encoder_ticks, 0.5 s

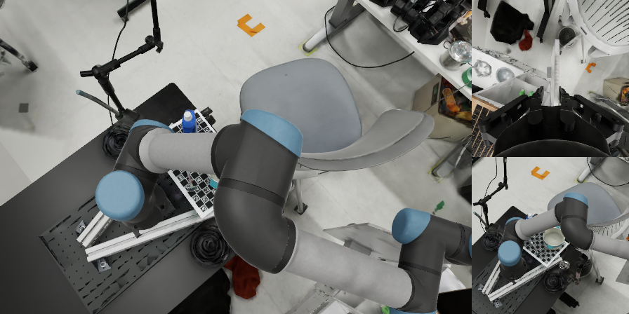R joints -237 -44 66 -111 -90 188, 533 -568 242, -1 1 -100, 90 43 0, 32. Camera 157 -263 1160, 16 21 -97, 79 -61 0
-645,1544,2795,784,1023,4185,32

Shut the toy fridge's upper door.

-675,1534,2813,775,1025,4007,32
